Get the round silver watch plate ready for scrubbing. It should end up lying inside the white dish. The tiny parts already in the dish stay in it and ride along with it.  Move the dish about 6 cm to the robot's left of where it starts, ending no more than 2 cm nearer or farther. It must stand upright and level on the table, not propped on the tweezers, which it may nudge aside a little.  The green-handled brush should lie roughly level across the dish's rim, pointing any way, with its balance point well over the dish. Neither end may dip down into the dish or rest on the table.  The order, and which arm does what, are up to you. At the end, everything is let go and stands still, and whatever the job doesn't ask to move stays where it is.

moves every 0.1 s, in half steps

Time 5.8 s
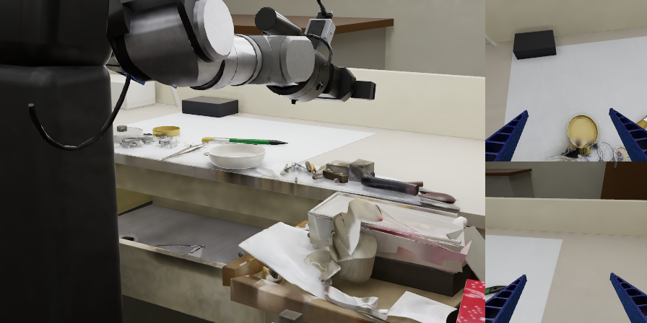C514 R546558604545525586589500454104e482521487 L457560666557557559573498431103e378526574

R488502503492494499460
R476506506484488497460
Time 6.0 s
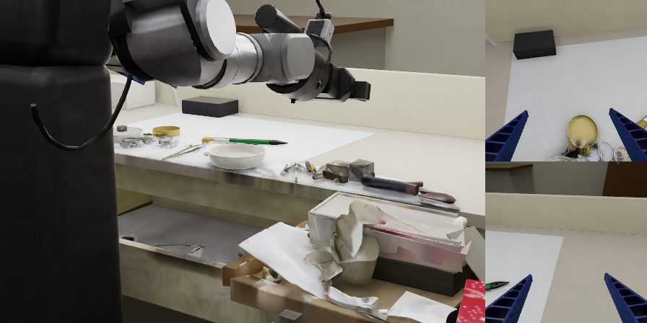C514 R544559604543529586590498456080e484521486 L457560666557557559573498431103e378526574

R463504511480480495460
R455504511475476494474
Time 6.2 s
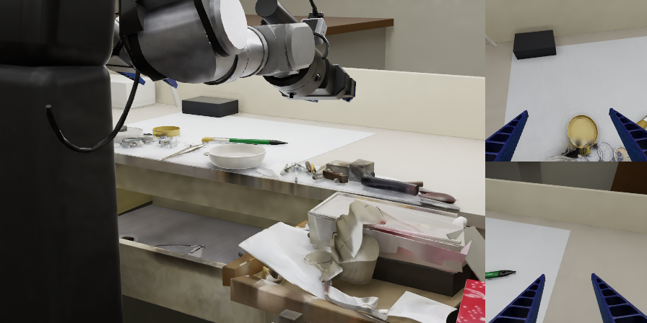C514 R540561605537536586593493463053e487520485 L457560666557557559573498431103e378526574

R453504514473476492486
R453504514473476494495
